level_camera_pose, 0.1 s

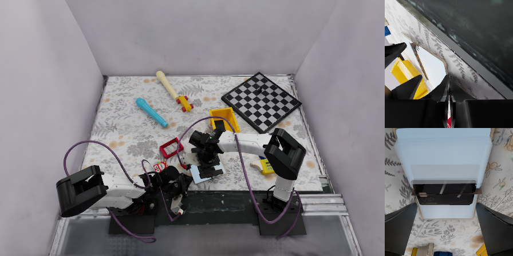R 79 923 368, -17 98 -7, -30 2 95, 92. L -13 942 306, 73 67 12, -66 74 -10, 0. Camera 953, 0 85 53, 100 1 0
R520731342483598493470502595092 L497736327573567512434574490000

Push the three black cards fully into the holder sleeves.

R521730342480598492469501595092 L497736326573568511433574490000
